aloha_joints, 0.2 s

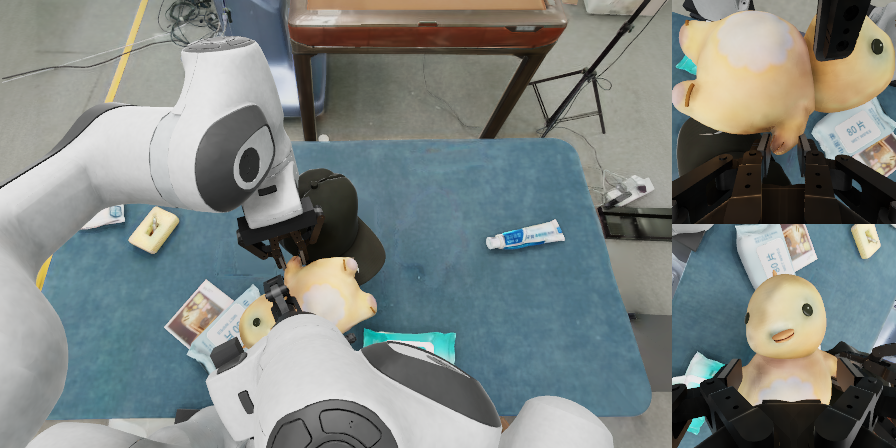R joints 67 -49 -3 -161 -21 130 -90, 204 62 341, 35 20 -91, 80 45 41, 85. L joints -12 -22 -7 -138 -16 99 101, 311 79 308, -35 -13 -93, -36 93 0, 24. Camera 130 -7 862, 40 3 -92, 4 -100 -1
[-0.203, -0.382, -0.122, -2.415, -0.281, 1.724, 1.757, 0.28, 1.164, -0.862, -0.060, -2.807, -0.363, 2.273, -1.564, 1.00]

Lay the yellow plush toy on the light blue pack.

[-0.187, -0.413, -0.096, -2.458, -0.277, 1.725, 1.783, 0.00, 1.163, -0.910, -0.085, -2.765, -0.294, 2.147, -1.551, 1.00]
